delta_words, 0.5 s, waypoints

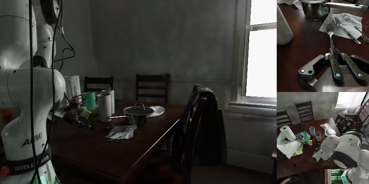R -278 393 986, 77 59 25, 28 4 -96, 13. Camera 430, -1 20 98, 100 5 0

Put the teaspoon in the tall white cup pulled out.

R left 59 up 40 away 34 tipaway 3 cw 3 tipleft 12 close 12
